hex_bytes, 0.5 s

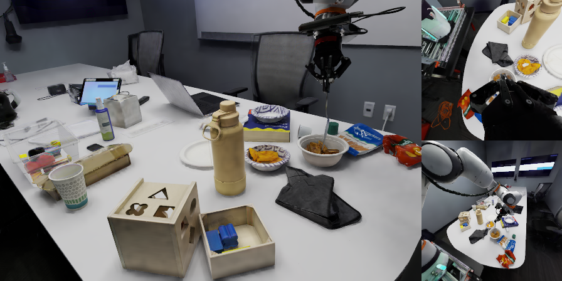R 321 249 822, -18 81 -56, -82 19 54, 4. Camera 491, -4 43 90, 100 9 0

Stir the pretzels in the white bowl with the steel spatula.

7FD804800800800800FFA
